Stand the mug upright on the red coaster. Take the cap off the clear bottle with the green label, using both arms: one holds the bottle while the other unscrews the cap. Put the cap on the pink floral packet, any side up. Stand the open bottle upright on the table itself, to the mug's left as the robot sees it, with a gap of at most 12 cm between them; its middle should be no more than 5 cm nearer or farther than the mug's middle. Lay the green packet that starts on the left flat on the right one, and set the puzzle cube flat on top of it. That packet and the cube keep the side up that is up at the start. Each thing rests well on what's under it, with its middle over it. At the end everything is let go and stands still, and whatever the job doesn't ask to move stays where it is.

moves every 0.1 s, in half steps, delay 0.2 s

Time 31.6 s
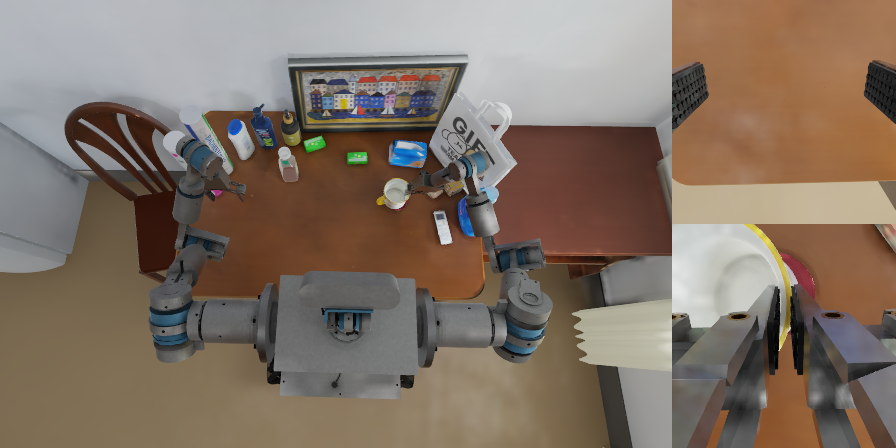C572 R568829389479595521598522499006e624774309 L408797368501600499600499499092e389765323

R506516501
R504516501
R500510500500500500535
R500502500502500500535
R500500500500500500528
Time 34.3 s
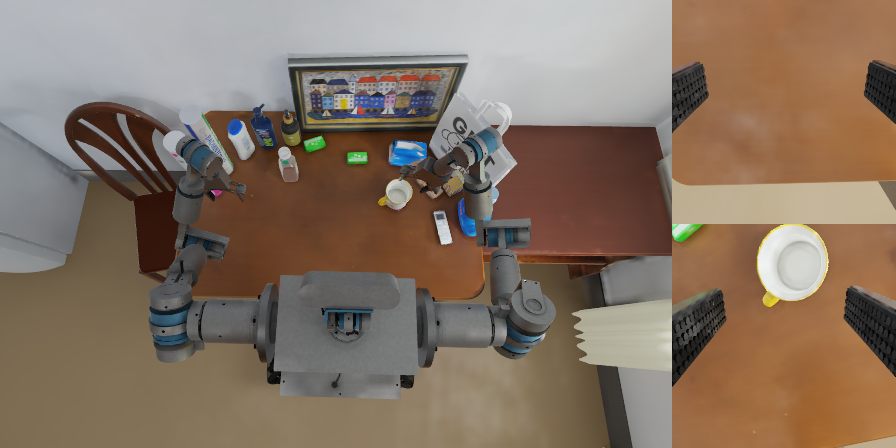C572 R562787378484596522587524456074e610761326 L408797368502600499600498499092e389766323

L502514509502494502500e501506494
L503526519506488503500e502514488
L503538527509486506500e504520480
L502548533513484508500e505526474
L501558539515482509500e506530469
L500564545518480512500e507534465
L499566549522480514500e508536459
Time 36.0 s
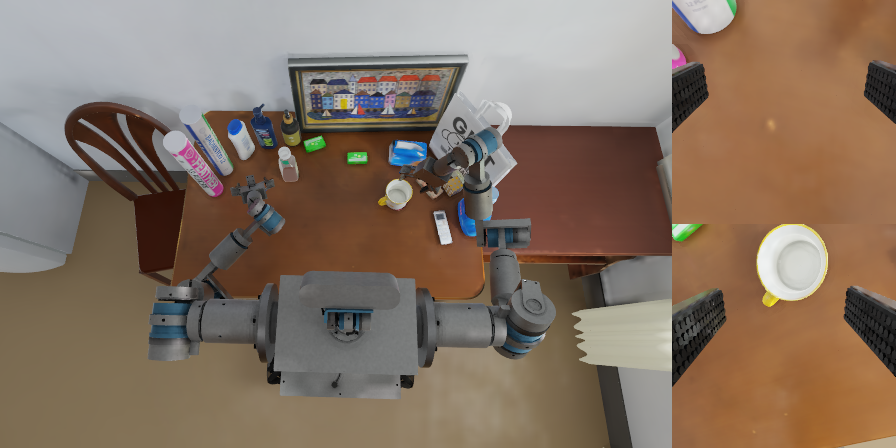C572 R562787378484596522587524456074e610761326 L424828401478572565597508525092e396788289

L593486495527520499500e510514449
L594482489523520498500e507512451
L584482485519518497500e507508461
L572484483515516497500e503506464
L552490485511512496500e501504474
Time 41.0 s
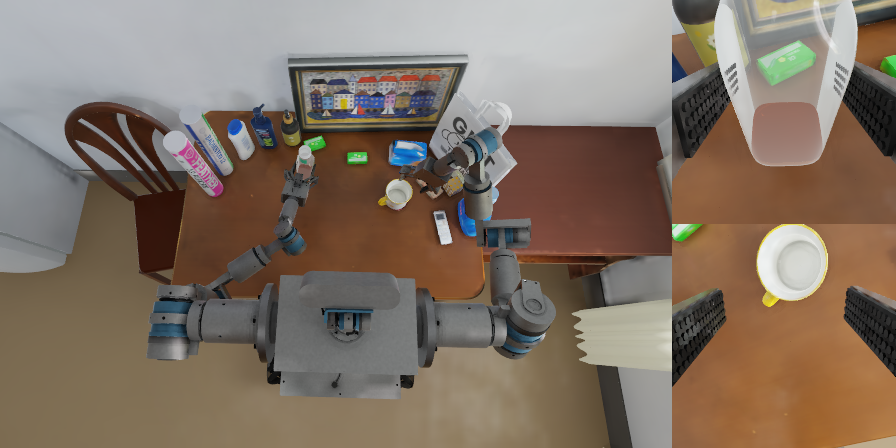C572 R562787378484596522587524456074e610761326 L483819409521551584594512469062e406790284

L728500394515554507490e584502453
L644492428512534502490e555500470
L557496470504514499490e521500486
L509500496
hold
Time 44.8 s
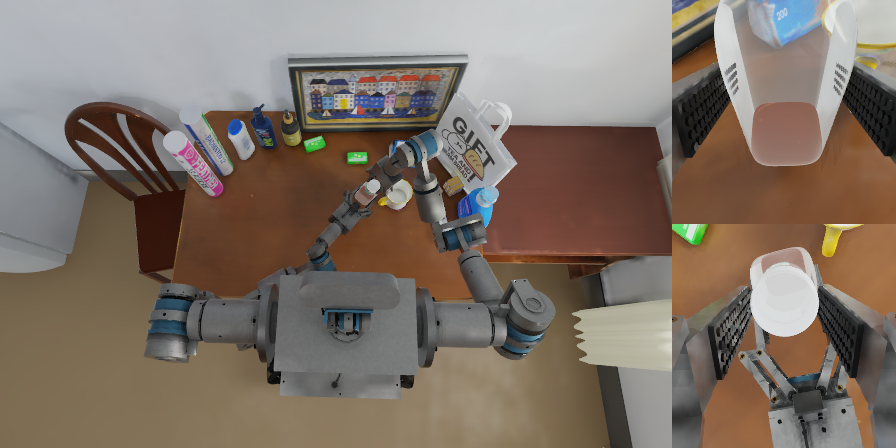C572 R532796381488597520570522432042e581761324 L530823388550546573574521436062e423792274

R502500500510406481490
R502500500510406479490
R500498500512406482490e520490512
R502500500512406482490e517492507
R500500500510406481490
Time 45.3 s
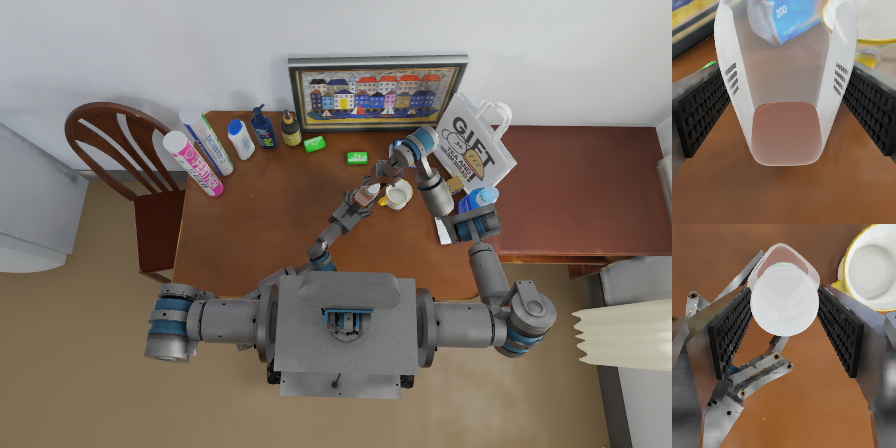C572 R532796381488597519598508520042e590758329 L530823388550546573574521436062e423792274

R502494500507432485490
R504486499504458491490
R503476496503470494490e488496500
R503472494503474494490e480500498
R503466493502488498490
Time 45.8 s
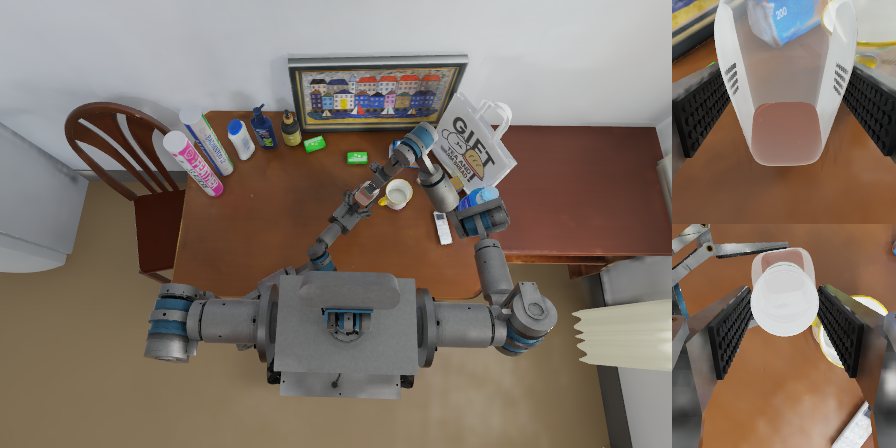C572 R533793380489598519570494571042e593754332 L530822388550546573574522436062e423792274

R504460491
R508456510498508500490
R513454529496514499490e467468514
R508472520498508500490e473484505
R501494504
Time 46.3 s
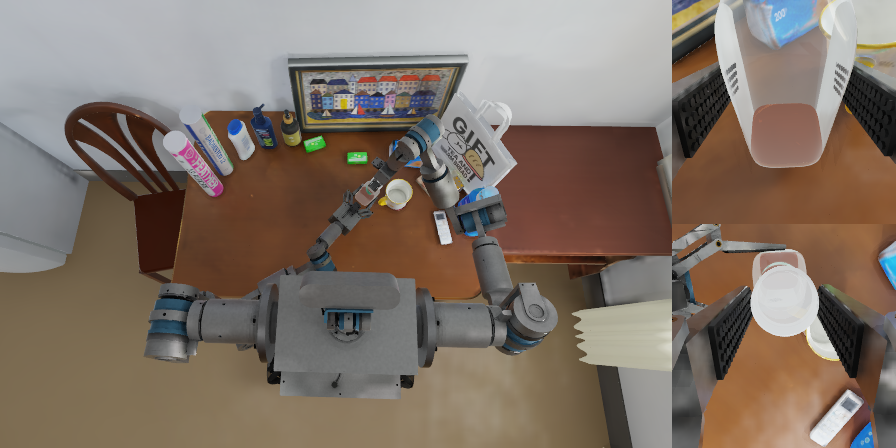C572 R535783382490598519570493572042e590751334 L530822387551546573573522436062e423792274

hold
hold
R504500509500506502490e500500500
R516500534499518506490e500502498
R537506562498532510490e501504496
R562518581498544512490e501508494
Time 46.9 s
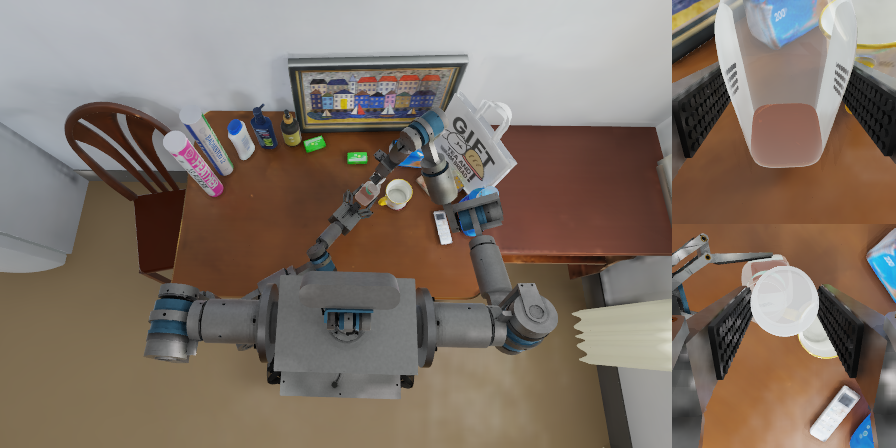C572 R537782386489598519574495567042e587749334 L530822387551546573573522436062e423792274

R591536588494552511490e503510493
R617556583491556506490e503510493
R632576564487558504490e504510491
R640596537484552499490e506512491
R637606510480546496490e508510491
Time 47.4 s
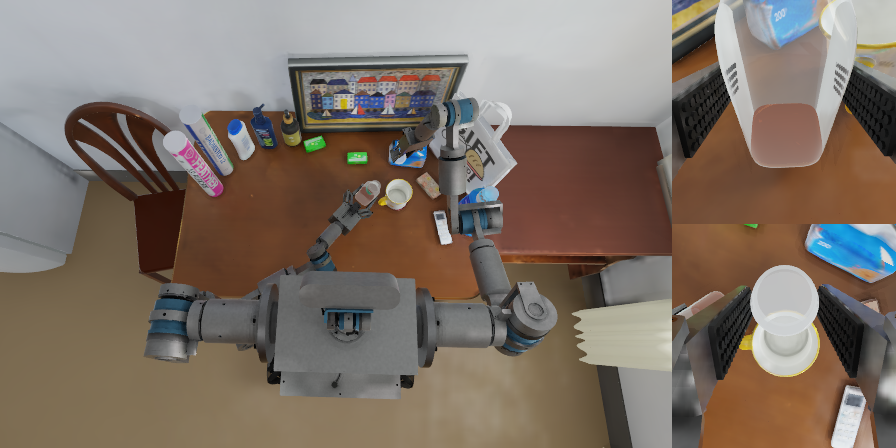C572 R562793408491598518597505524042e588751332 L530822387551546573573522436062e423792274

R623608487479538494490e509508494
R601596474479528494490e509506494
R571572471485520495490e507504497
R543542480491512496490e503506496
R516518491e502500500
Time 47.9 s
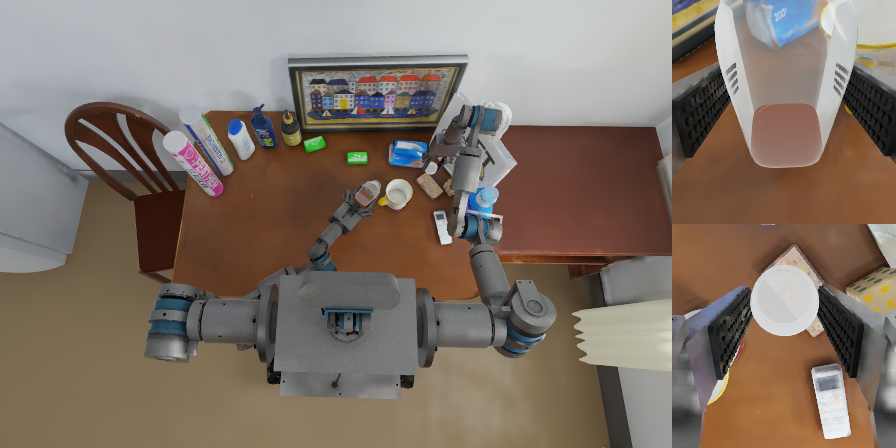C572 R592818405499600502600501491042e589753331 L530822387551546573573522436062e423792274

R502504498
hold
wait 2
R500506500500506500490 L500502502496500499490
R500512498500514500490 L497506506494500497490
R499518496500524500490 L497508507493500495490
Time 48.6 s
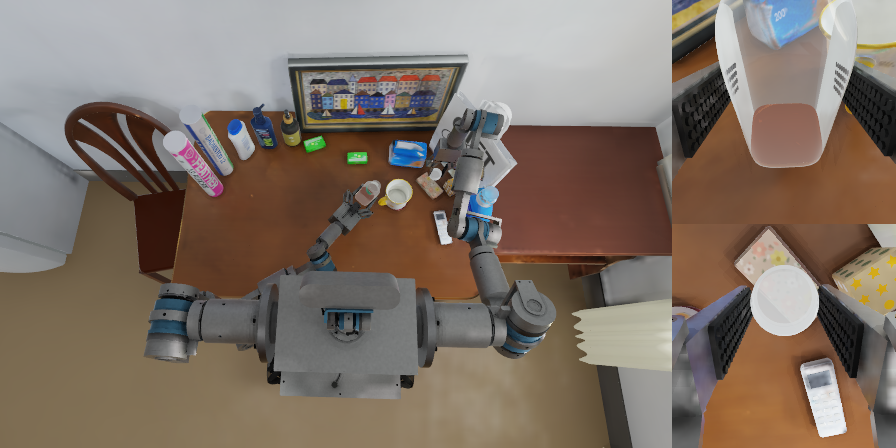C572 R594822404499600501599501486042e589754330 L530822388551546573574520435062e423792275

R499524496500530500490 L497510506489500496490
R497528495500530500490 L497508507489500496490
R499526496500528500490 L497510507489500494490
R499524496500528500490 L495510507489500494490
R499524496500528500490 L495510507491500494490
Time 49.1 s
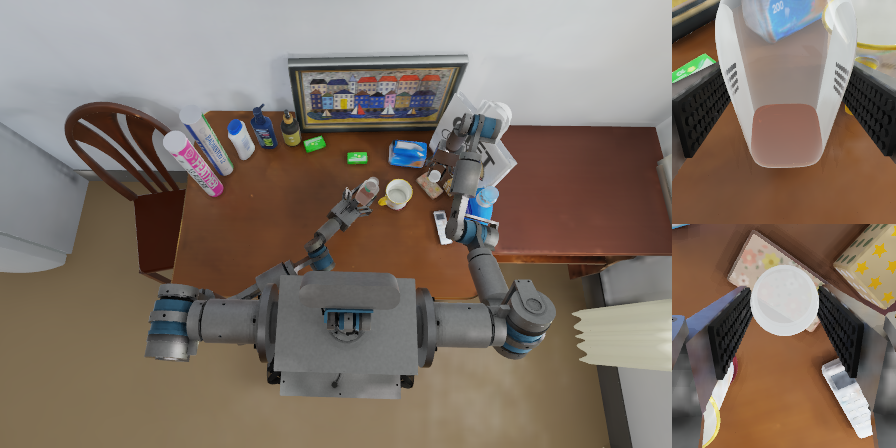C572 R594828403500600501591501459042e588756328 L530825390553550568575510434062e421792279

R499524496500516500490 L497510507491500494490
R498522498500506500490 L497510506489500496490
R498522500 L497508506491500496490
R500524498 L497506506493500497490
R500526498 L500508502
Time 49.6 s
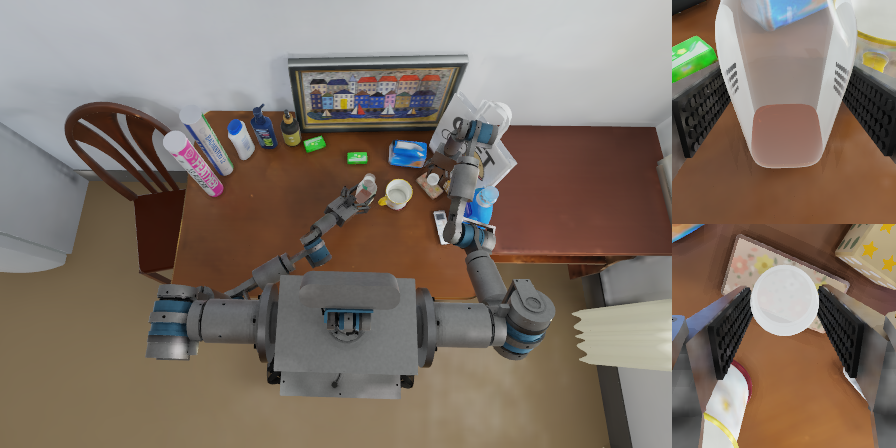C572 R594833403500600501586501449042e587758327 L528827391555553564575502434062e420791283

R500526500 L500508500
R500524500 L500506500
R500524500 L500506498
R500520500 L500506498
R500516498 L500506500
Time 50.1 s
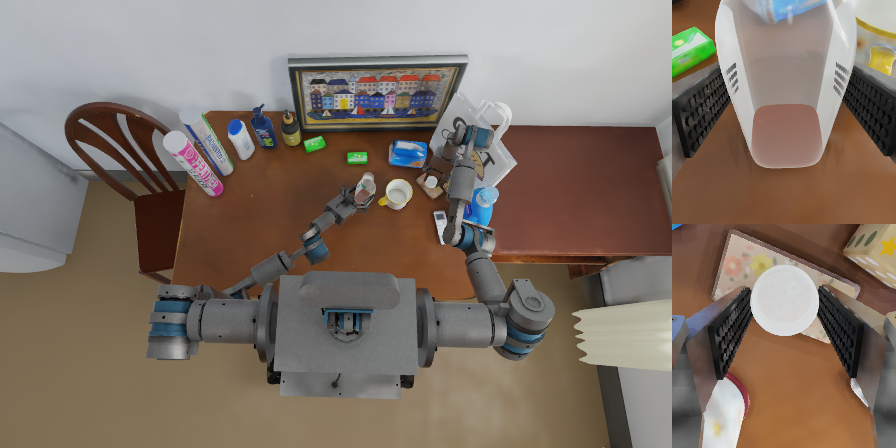C572 R594840403500600501586501449042e588759326 L528828392556554564575501434062e419791284

R500510498500500500519 L502504500500500500532
R500504500500500500519 L500500500500500500532
R500500500500500500517 L500502500500500500529
R500500500500500500505 L500502498500500500510
hold
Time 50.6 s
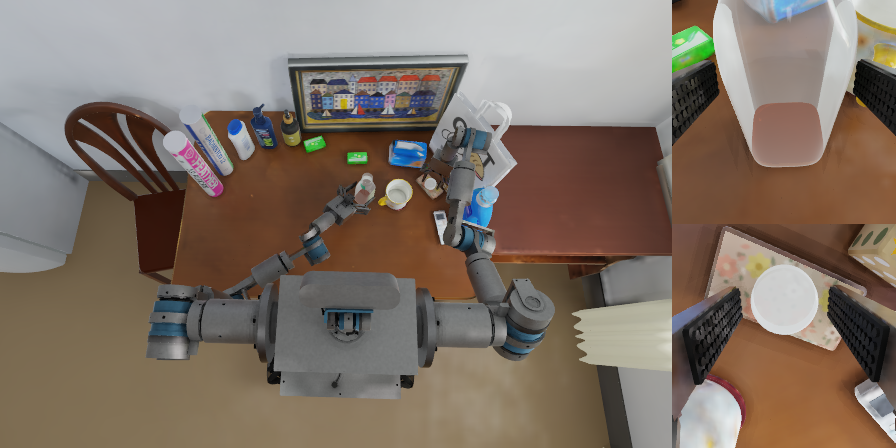C572 R594842403500600501586501449059e588760325 L528829392555553564575501434090e419791284

hold
hold
R500486500 L488486486
R500472500 L475472471
R511458498508510491500 L461462456
R521448496517522483500 L455454447
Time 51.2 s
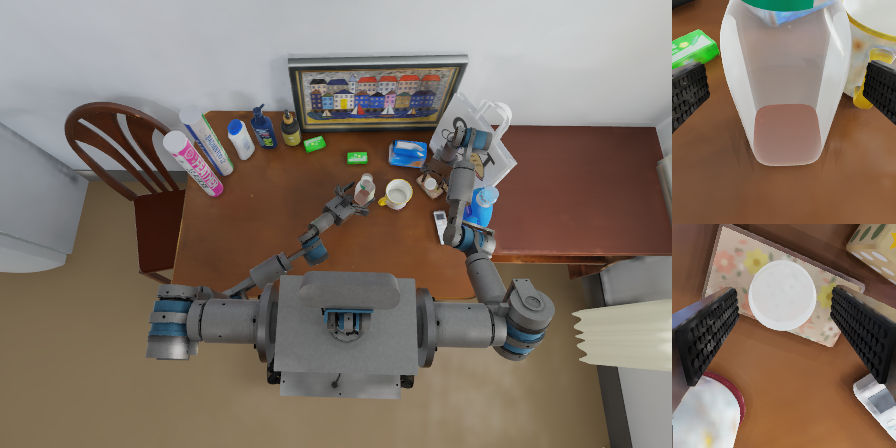C572 R594840402500600500586500449059e587761324 L525826389556553564575501434091e417792281

R524456492520524479508 L450456474498490502500e498506455
R524466490518522479508 L443466497495482503500e524504460
R524468490518522479509 L444468506494480501500
R524468490518524479505 L446468506493482503500
R524468492518522479506e498528469 L446468508495482503500
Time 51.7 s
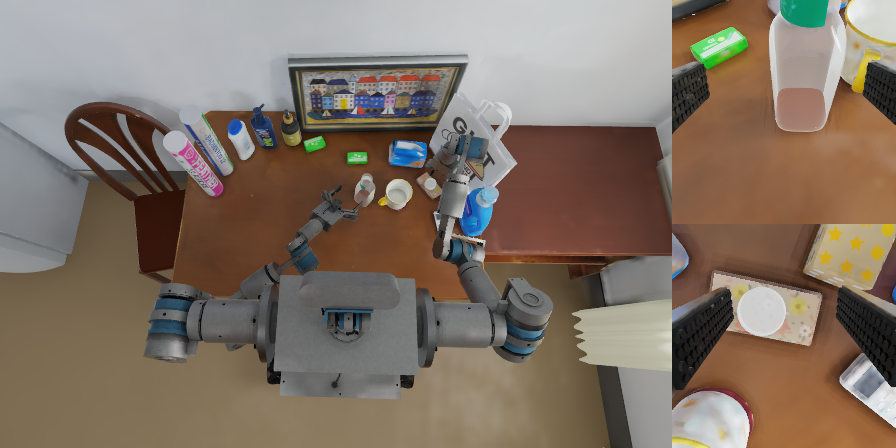C572 R601828402519597516572497431067e581768316 L512815384548556568581500442091e416793273

R524468492518522479505e505526472 L446466508496480501500
R528468491518522479507 L446468506493480503500
R524468492518522481505 L446468508495480503500
R522470492518520481506 L450468507496482501500
R522472494516518483500 L456474506496484501500e510496520
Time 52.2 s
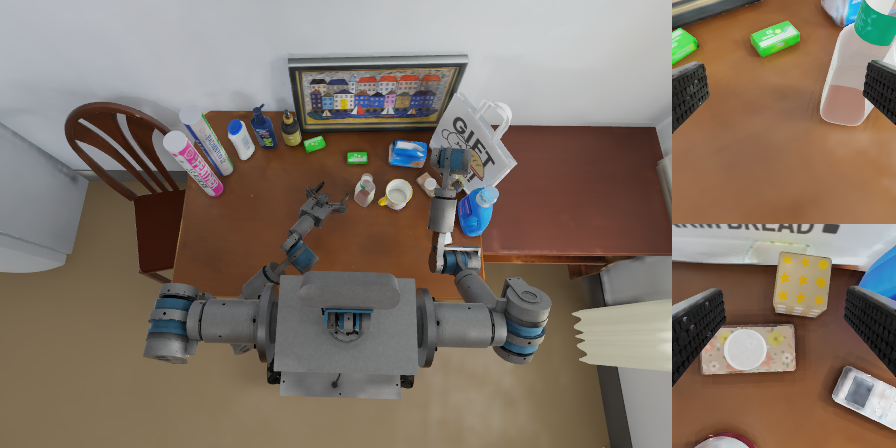C572 R608819399541587525554499416076e578774308 L497806386534560572591500458091e421793272

R511484496508510491500e513506498 L477484504498492502500e500498520
R502496498e517502505 L494496501
hold
hold
hold
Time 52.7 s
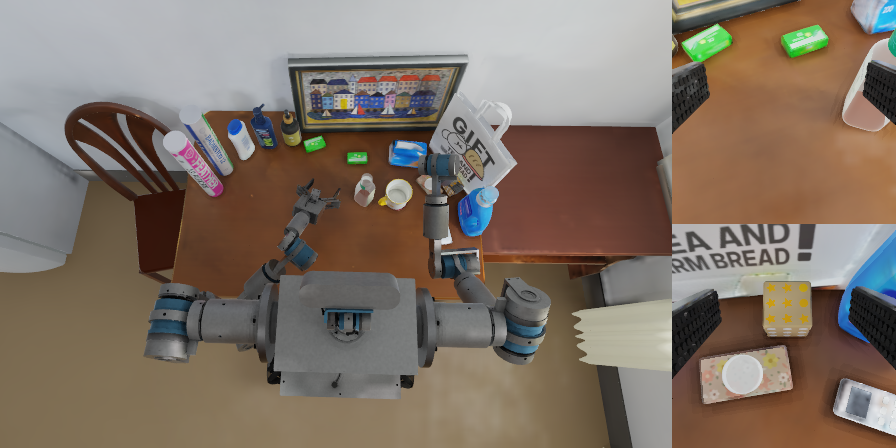C572 R610816398550582527547500412079e578776306 L491803386528562573593500464091e424792275

hold
L502504509e499500506
L509516530503502505500e496498524
L513532559505502507500e488494544
L510550587503502507500e483490566
L498562609503500507500e479484579
L481570623499498506500e478478585
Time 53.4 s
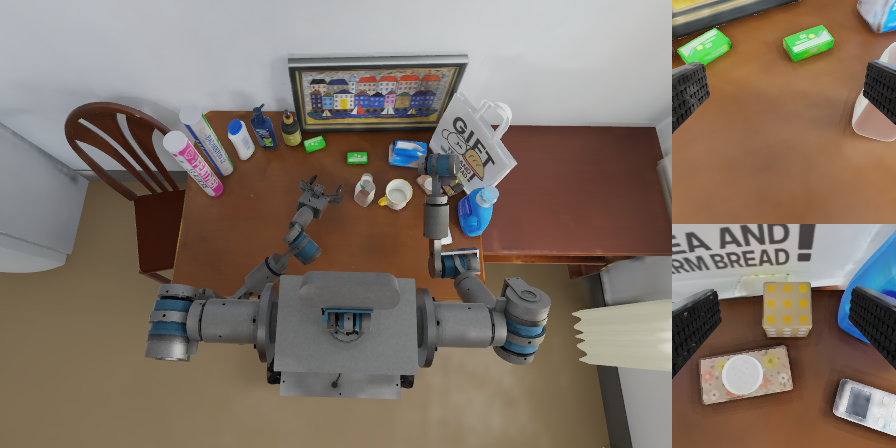C572 R610816398550582527547500412079e578776306 L494810398527562574593504462091e421790283

L458568635497494504500e477472589
L441562631496490499500e476468583
L430548623497488495500e478466573
L429534609497486493500e482468564
L442518579497488493500e487474546
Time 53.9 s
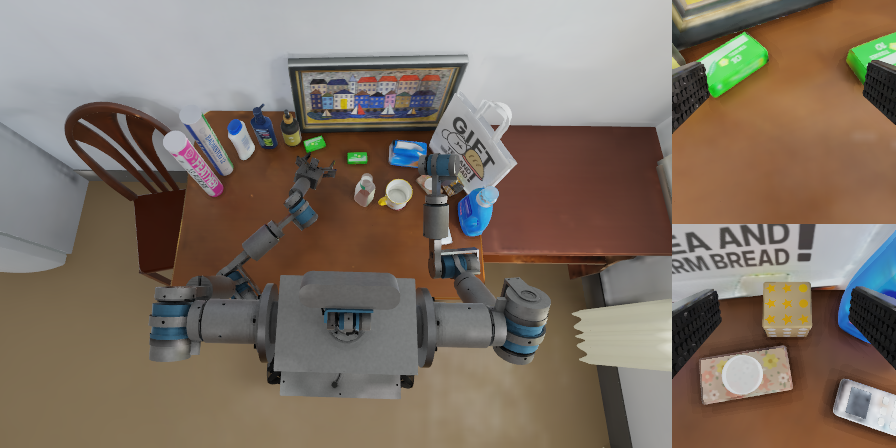C572 R610816398550582527547500412079e578776306 L482828431521564574595504469091e416784302

L462508548499492496500e492482529
L486502520e496492511
L497500504
hold
hold
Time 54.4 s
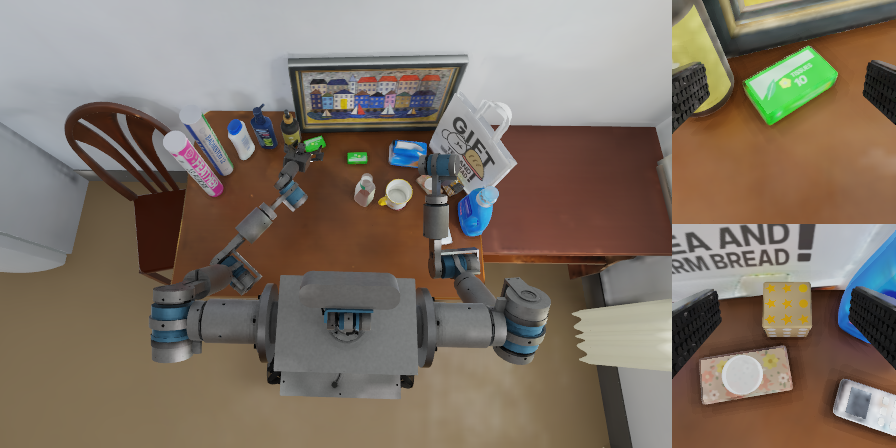C572 R610816398550582527547500412079e578776306 L473831443518565574597501475091e414780311

hold
L502506509500500500460
L505514519500500500460
L506514523500500500460
L504512521500500500460
L503512517500500500462e496486522
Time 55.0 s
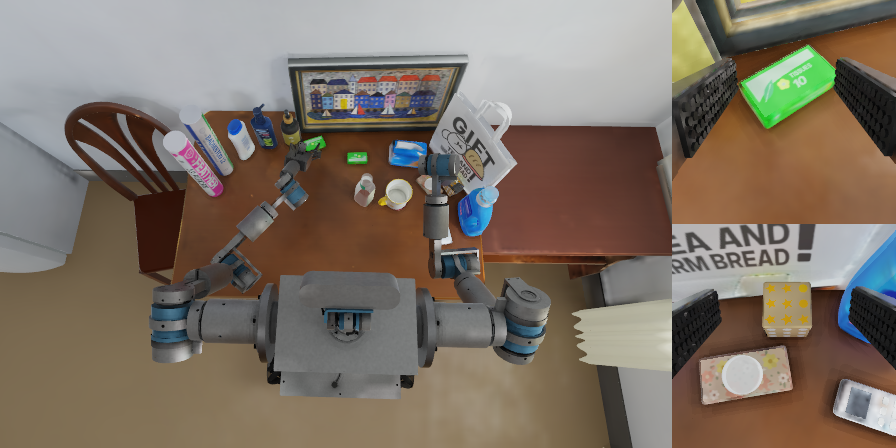C572 R610816398550582527547500412079e578776306 L473834445518565574597501475045e414778313

L503514515500500500476e494486521
L502516513500500500494
L503516507
L501516504
L501516504
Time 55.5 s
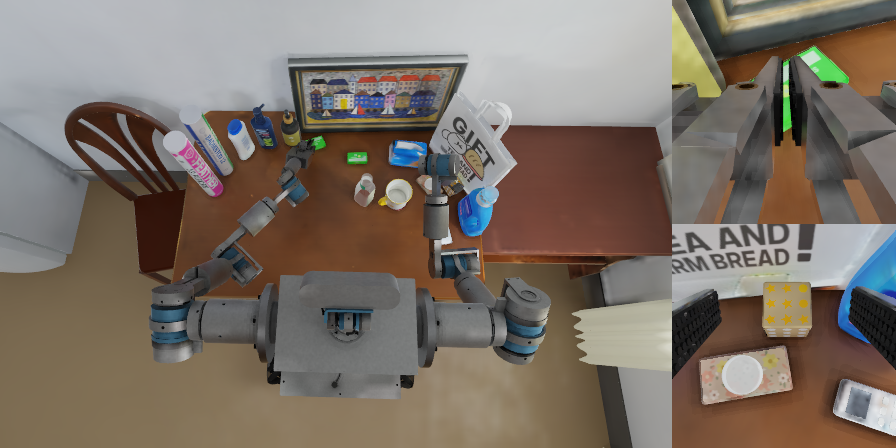C572 R610816398550582527547500412079e578776306 L474838449518565574597501475003e415776317

L501516504
L501516504e494492511
L505510497e491496506
L508504487
L510502481
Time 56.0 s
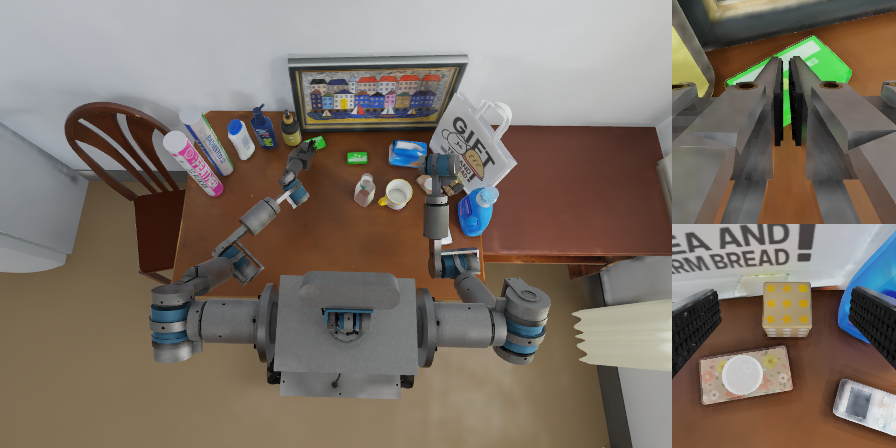C572 R610816398550582527547500412079e578776306 L475841449519564574597500476003e415776317

L510502479
L512502478
L512502478
L512500478e489506494
L510500478e489504496
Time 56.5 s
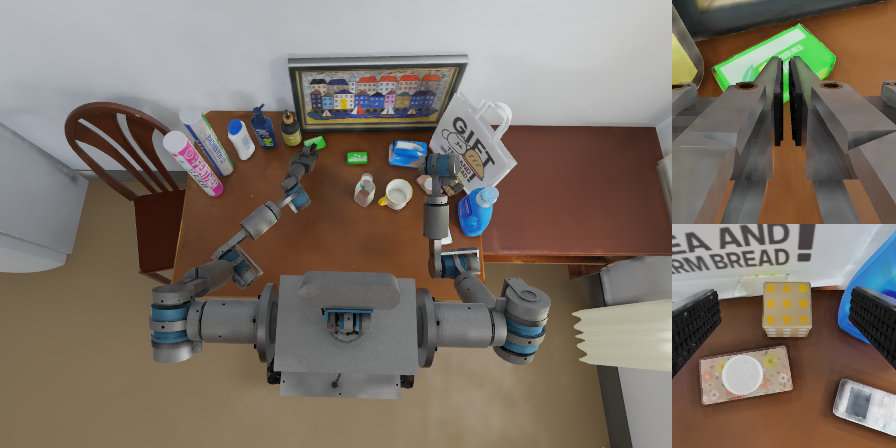C572 R610816398550582527547500412079e578776306 L478841444519564574597500475003e415777314

L508502479
L510502478
L512502478
L512502478
L505478487
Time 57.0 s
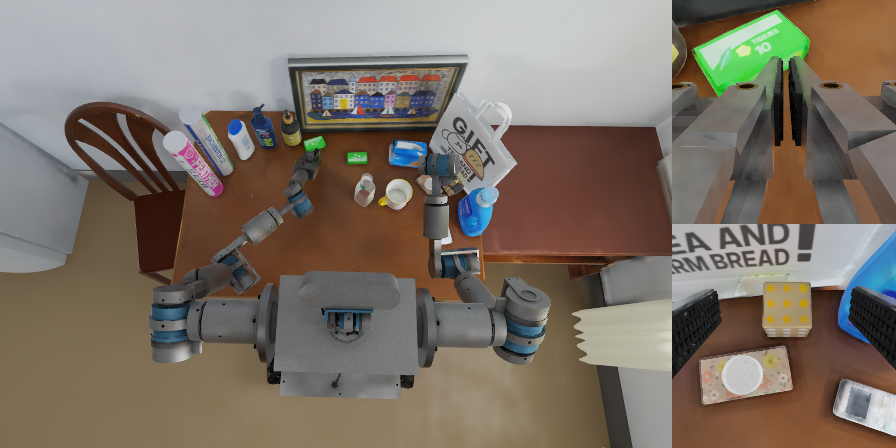C572 R610816398550582527547500412079e578776306 L480841439518564574597501476003e413779312

L497458495500502500500e478494510
L491462496502516498527e441490513
L487474493504528499527
L479480494502532498540
L477484494502532498529
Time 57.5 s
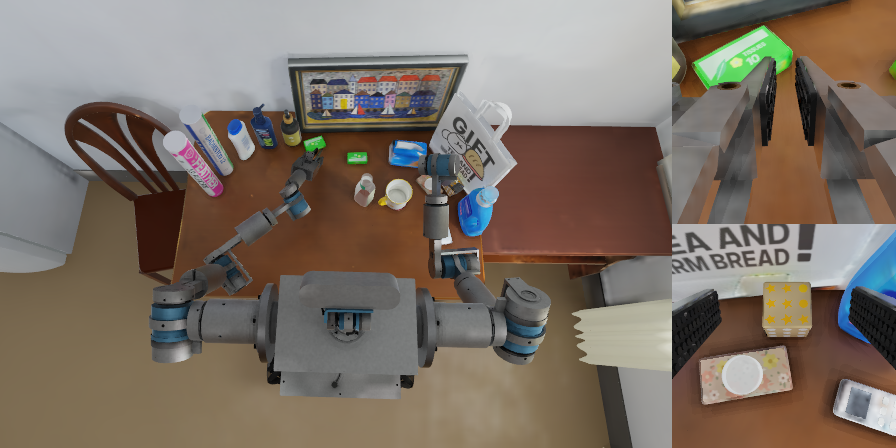C572 R610816398550582527547500412079e578776306 L480835436527564572594500465026e404777313

L477480494503530496540
L479480492503530496530
L482482497503524496531
L484488499502516498518e462472509
L492494499502508500510e486492501
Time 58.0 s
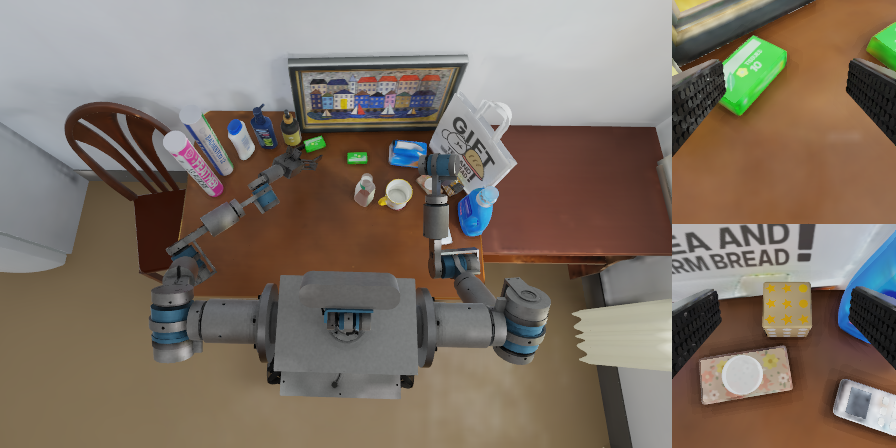C572 R610816398550582527547500412079e578776306 L475830434548561563580499440083e383768318

hold
hold
hold
hold
L502502513500494498460
L506504523500486498460
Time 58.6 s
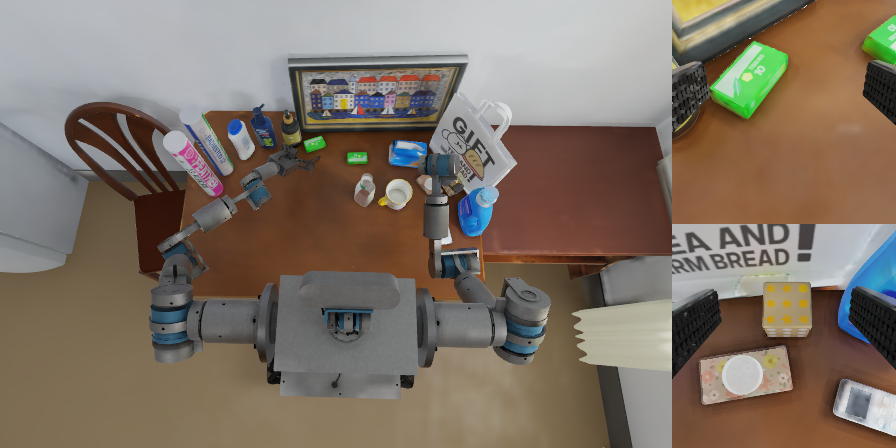C572 R610816398550582527547500412079e578776306 L475829434550560562578500437091e380766319

L507504518500488500460
L505504519502488500460
L503504525502482500461e556534484
L505506525502482500475
L505506517500488500494
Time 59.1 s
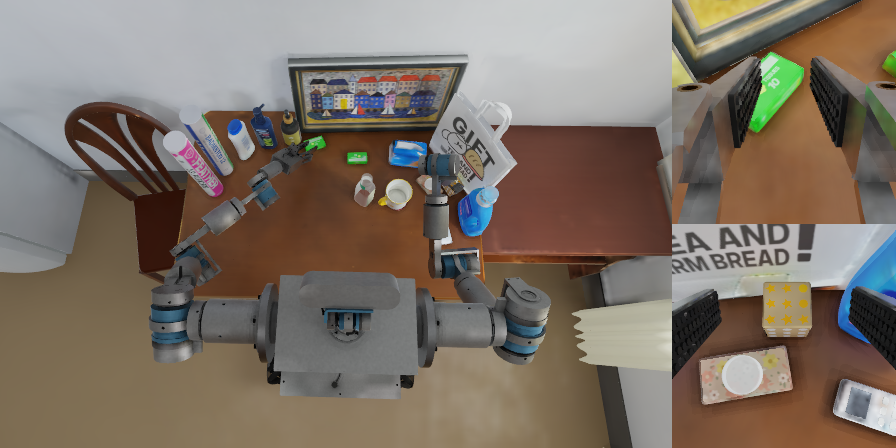C572 R610816398550582527547500412079e578776306 L475829440542559569585500448013e389771317

L503502519500488500500
L501504525502482500500
L503506525502480498500
L503504515500488498500
L501506518502490500500
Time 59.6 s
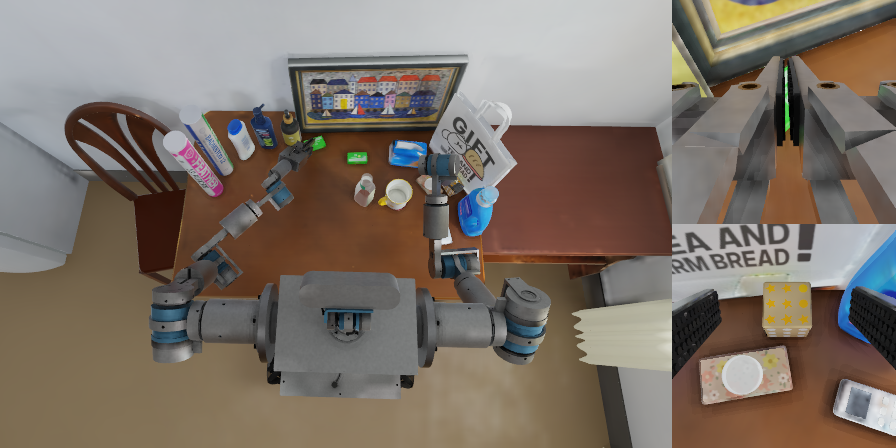C572 R610816398550582527547500412079e578776306 L476830447531558575592500462002e402776315

L498508524502486500500
L499506526502484500500
L501504518500488500500
L499506518500488500500
L494508523502486500500
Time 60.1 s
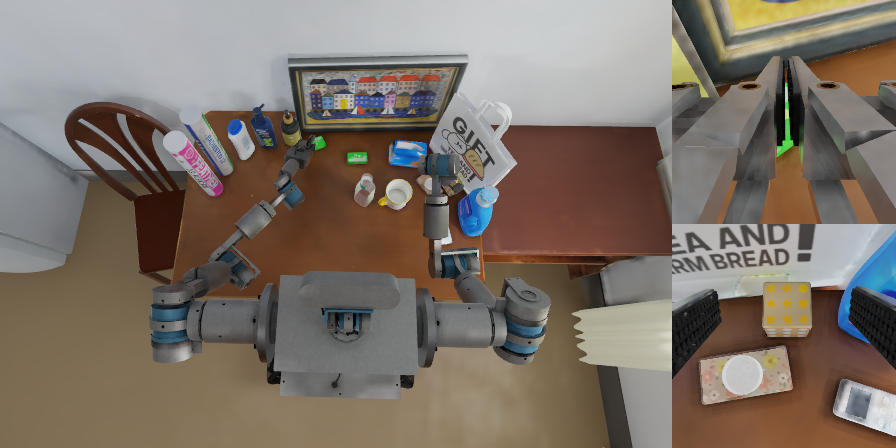C572 R610816398550582527547500412079e578776306 L475833451522558579596500473002e415777314

L496508524502484500500
L497506518502488500500
L497506518502488500500e512482523
L492512521502484500500e516474532
L492508521502486502500
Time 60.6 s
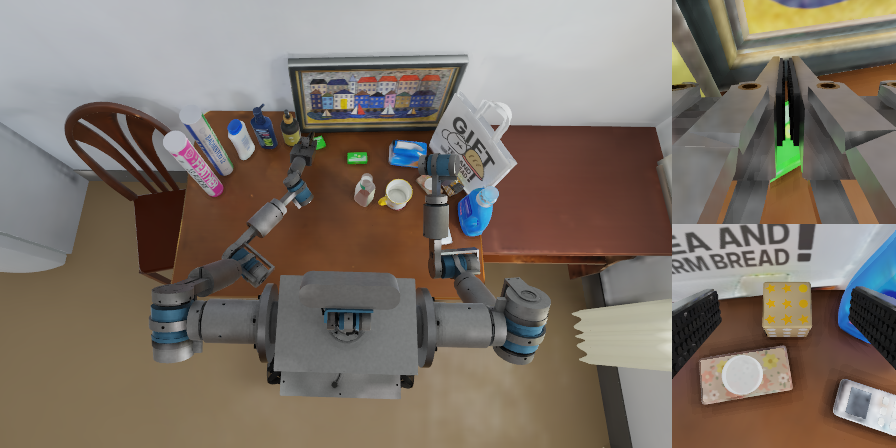C572 R610816398550582527547500412079e578776306 L474836457512557582599499487002e424775316

L499508514502492502500
L500510510
L499514506e492486519
L500518502e488486518
L498518502
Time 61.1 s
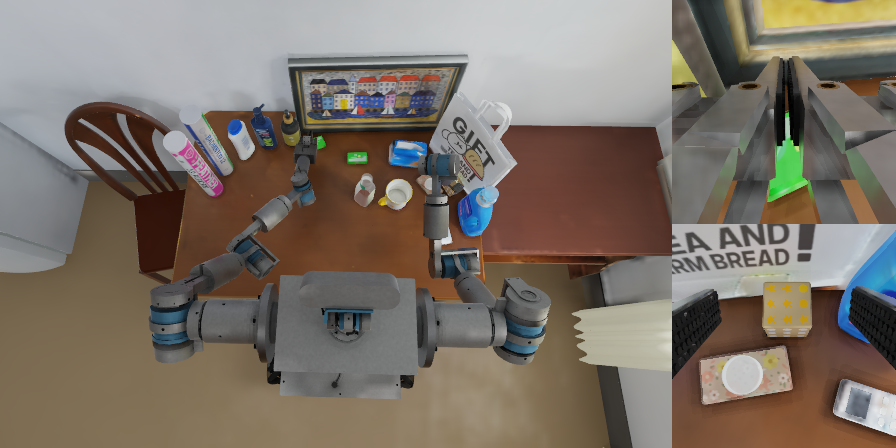C572 R610816398550582527547500412079e578776306 L473839460505556583600500494002e427770321

L500516502
L503512496
L508508489
L512506482
L513502476e483510495
